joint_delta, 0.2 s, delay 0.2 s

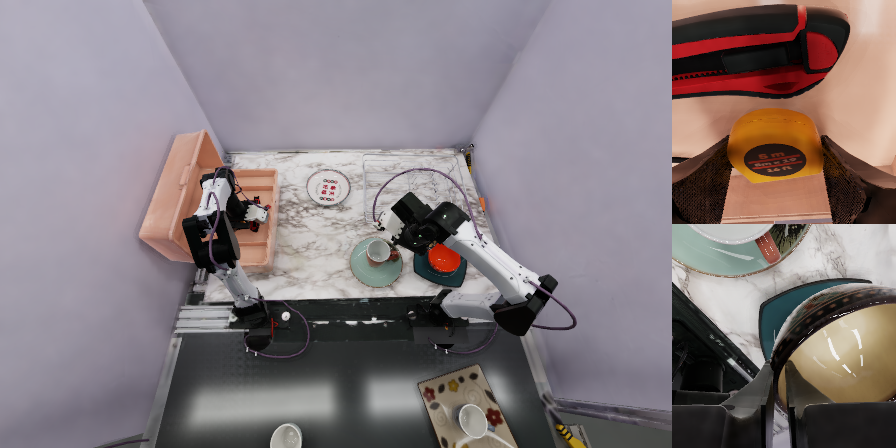R joints 41 69 74 -80 6 -23, 167 -198 200, 24 10 -96, 88 -45 18, 7. L joints 14 105 84 -70 6 110, 327 413 88, -2 -8 -100, -100 9 1, 62. Camera -167 41 950, 49 0 -87, -1 -100 0

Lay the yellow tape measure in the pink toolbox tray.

R500500500500500500493 L501501498502500501515
